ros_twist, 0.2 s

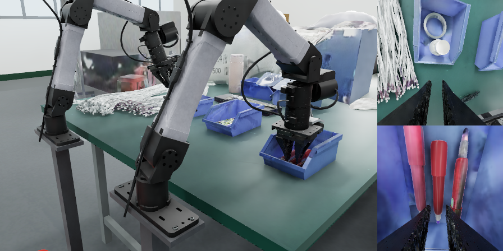R 379 -347 25, 9 0 -100, 2 -100 0, 28. L 410 202 129, 23 -24 -94, 7 -96 26, 21. Camera -289 -683 357, 63 70 -33, 74 -67 0

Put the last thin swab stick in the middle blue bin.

right_twist: {linear: {x: 0.008, y: -0.003, z: 0.140}, angular: {x: 0.00, y: 0.00, z: 0.00}}
right_gripper: {position: 0.029}
left_twist: {linear: {x: -0.094, y: -0.071, z: -0.036}, angular: {x: 0.14, y: 0.14, z: 0.05}}
left_gripper: {position: 0.022}
